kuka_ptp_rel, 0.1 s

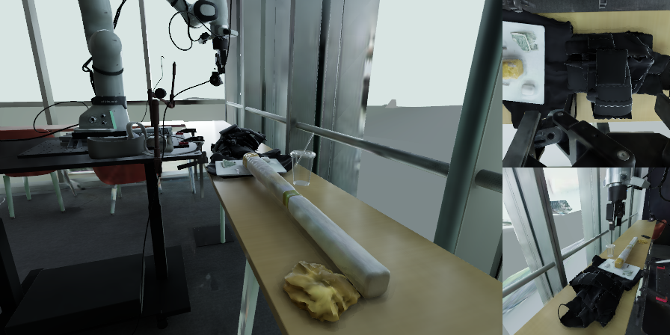R joints 19 -6 -5 -129 -1 125 14, 496 124 436, 1 1 -100, -1 100 1, 88. Camera 258 -1316 372, 25 93 -28, 96 -26 0

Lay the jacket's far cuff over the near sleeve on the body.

PTP_REL {A1 0.02, A2 0.15, A3 0.01, A4 0.04, A5 0.00, A6 0.04, A7 0.03}
GRIP(87.9)
